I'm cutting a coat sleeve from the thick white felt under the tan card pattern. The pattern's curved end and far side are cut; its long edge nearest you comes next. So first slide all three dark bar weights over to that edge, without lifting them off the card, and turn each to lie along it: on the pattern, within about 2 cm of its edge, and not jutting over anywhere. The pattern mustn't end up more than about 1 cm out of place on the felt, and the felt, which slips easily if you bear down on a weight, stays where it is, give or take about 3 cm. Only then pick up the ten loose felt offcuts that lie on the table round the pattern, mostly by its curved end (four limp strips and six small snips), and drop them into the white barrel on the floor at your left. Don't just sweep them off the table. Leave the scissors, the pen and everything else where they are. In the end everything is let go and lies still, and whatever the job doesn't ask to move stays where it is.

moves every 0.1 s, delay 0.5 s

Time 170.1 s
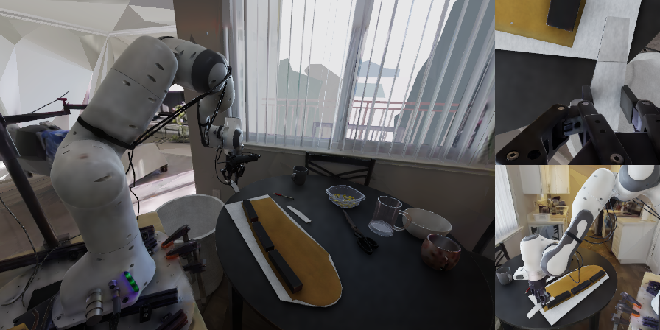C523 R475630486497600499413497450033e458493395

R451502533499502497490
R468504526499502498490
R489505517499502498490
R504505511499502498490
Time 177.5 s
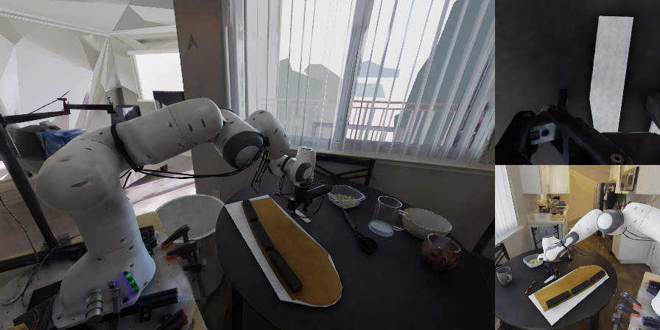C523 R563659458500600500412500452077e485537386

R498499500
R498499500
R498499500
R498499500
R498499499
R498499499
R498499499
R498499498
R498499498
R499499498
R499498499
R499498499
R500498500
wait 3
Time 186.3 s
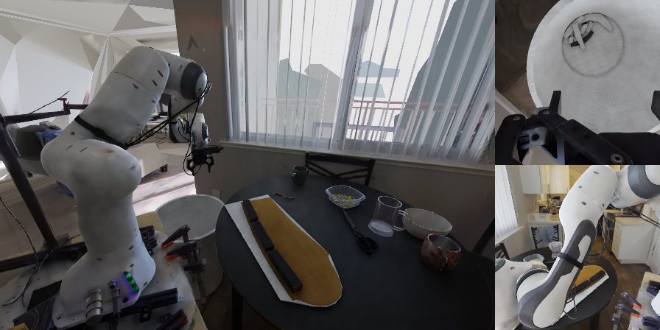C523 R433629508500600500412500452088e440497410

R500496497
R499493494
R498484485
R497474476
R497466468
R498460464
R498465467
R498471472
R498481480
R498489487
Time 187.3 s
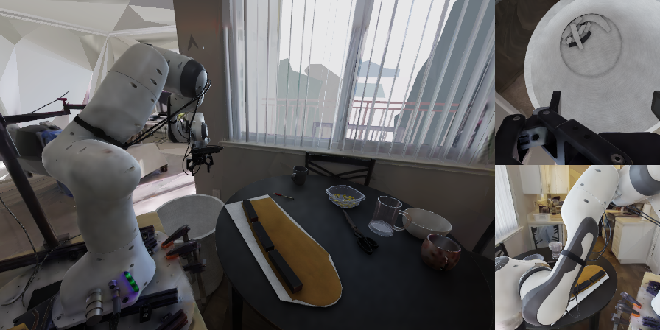C523 R432627506500600500412500452088e441495408

R498493492
R498495496
R499495498
R500496499
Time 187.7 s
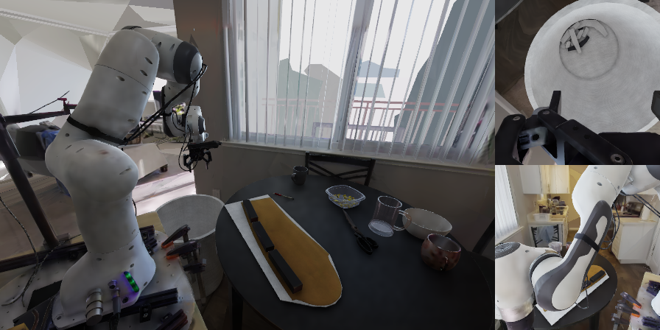C523 R432618498501600500412501452088e439487401

R500497500
hold
hold
hold
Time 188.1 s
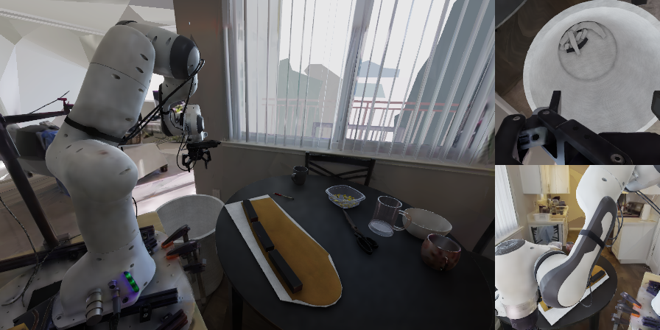C523 R431617496500600500412500453088e438484399

hold
hold
hold
hold
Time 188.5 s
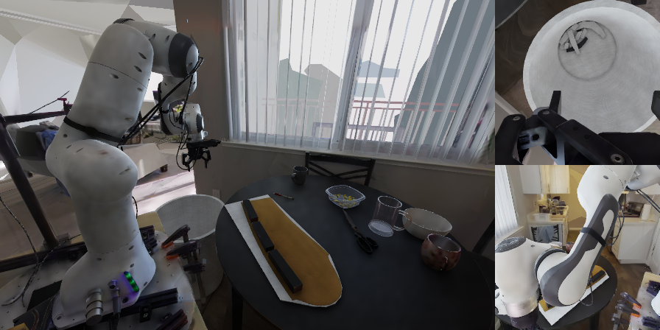C523 R431616496500600500412500452088e438483398

hold
hold
hold
hold
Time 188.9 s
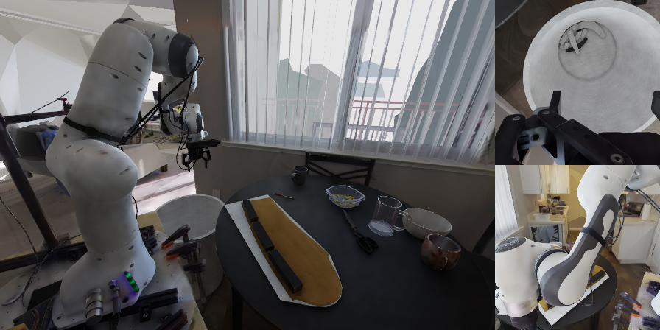C523 R431616496500600500412500452088e438483398

hold
hold
hold
hold
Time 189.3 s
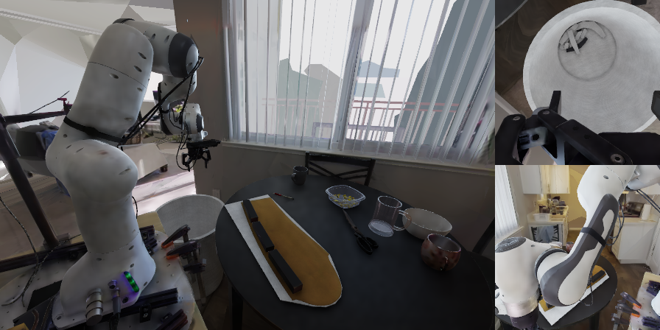C523 R431616496500600500412500452088e438483398

done
